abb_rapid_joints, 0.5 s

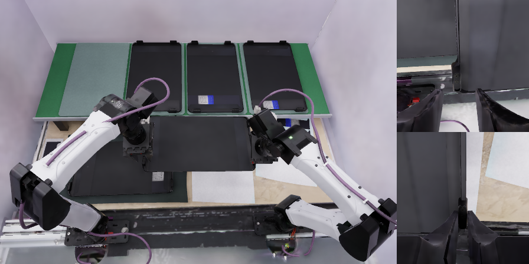R joints 32 58 55 -63 10 32, 177 -210 149, 42 4 -91, -3 -100 -6, 10. L joints -37 82 79 -77 -2 -36, 187 145 176, 13 -8 -99, -3 -100 7, 36. Camera -180 19 963, 49 -6 -87, -6 -100 3
T_ROB_R: MoveAbsJ [31.6,58.2,54.7,-63.1,10.3,31.8], vmax, fine, tool0;
T_ROB_R: g_MoveTo 9.8;
T_ROB_L: MoveAbsJ [-37.2,82.3,78.8,-77.1,-1.8,-35.6], vmax, fine, tool0;
T_ROB_L: g_MoveTo 36.0;

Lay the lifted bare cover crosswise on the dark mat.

T_ROB_R: MoveAbsJ [-9.1,51.4,55.4,-68.0,-11.1,-12.5], vmax, fine, tool0;
T_ROB_R: g_MoveTo 0.0;
T_ROB_L: MoveAbsJ [-25.3,74.7,75.1,-77.6,-1.2,-18.6], vmax, fine, tool0;
T_ROB_L: g_MoveTo 35.3;
